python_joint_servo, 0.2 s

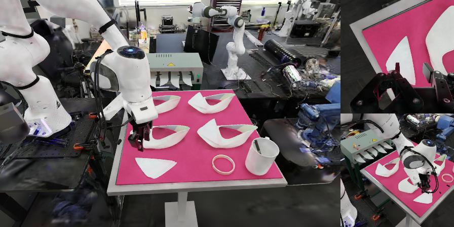R joints -10 11 -15 -139 4 149 -8, 447 -213 115, 0 0 -100, 37 93 0, 49. Camera 531 -680 632, 2 78 -63, 100 -4 0
arm.servo_j([-0.179, 0.189, -0.256, -2.421, 0.075, 2.608, -0.133])
arm.gripper.move(0.049)

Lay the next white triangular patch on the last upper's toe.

arm.servo_j([-0.161, 0.184, -0.280, -2.507, 0.091, 2.688, 0.058])
arm.gripper.move(0.050)
